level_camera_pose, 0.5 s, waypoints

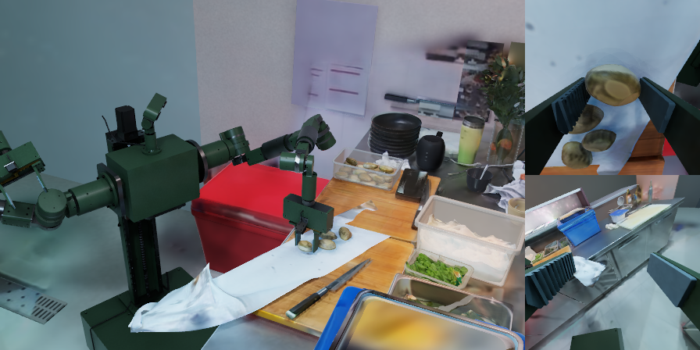R -631 741 1266, 58 38 -72, -82 28 -50, 86. L 138 1002 1408, 0 100 -1, -82 0 58, 56. Base. Head 48 29. Camera 1067, 0 47 88, 100 0 0
R342685566558538428418528450086 L535751602500600499418500558056 B500500500 E500500

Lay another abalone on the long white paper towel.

R342685566558537428419529449086 L535751602500600499418500557072 E499499
